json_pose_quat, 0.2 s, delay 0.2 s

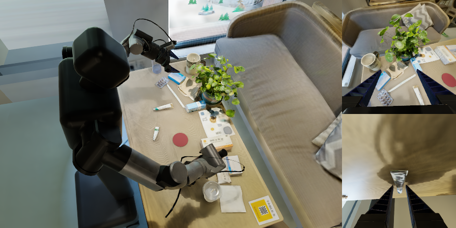R 272 -237 12, -47 10 -88, -20 -98 0, 36. L 446 328 260, 80 -20 -56, -25 -97 -2, 103. Camera 121 -600 1214, 16 53 -83, 96 -29 0
{"right": {"position": [0.272, -0.237, 0.012], "rotation": [0.027, -0.964, 0.098, 0.244], "gripper": 0.036}, "left": {"position": [0.446, 0.328, 0.260], "rotation": [0.049, 0.875, -0.119, 0.466], "gripper": 0.103}}

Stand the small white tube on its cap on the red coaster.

{"right": {"position": [0.272, -0.238, 0.013], "rotation": [0.027, -0.964, 0.097, 0.247], "gripper": 0.031}}
